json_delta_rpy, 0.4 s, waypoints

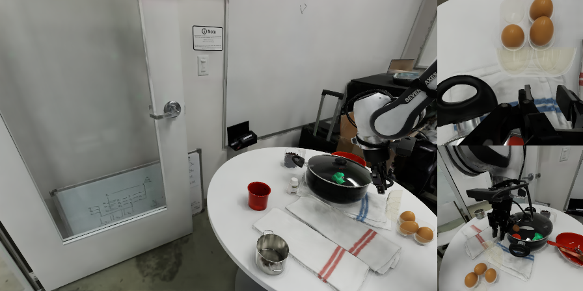R 472 -118 126, -43 -6 -90, -16 99 1, 30. Camera 329 717 612, 72 -52 -46, -58 -81 1

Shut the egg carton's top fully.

{"arm": {"position": {"x": -8.5, "y": -3.9, "z": -2.2}, "rotation": {"roll": -0.5, "pitch": -0.4, "yaw": 0.5}}}
